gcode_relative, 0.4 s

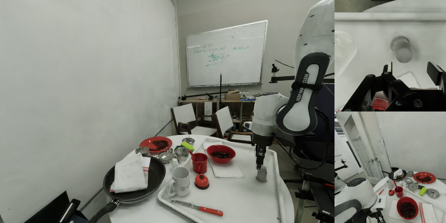R 367 -128 87, 2 1 -100, 1 100 1, 59. Camera 396 562 527, 55 -80 -25, -83 -55 -7

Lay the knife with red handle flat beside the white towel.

G91 G1 X29.5 Y53.1 Z-0.3 A0.0 B0.1 C2.6 S54.3
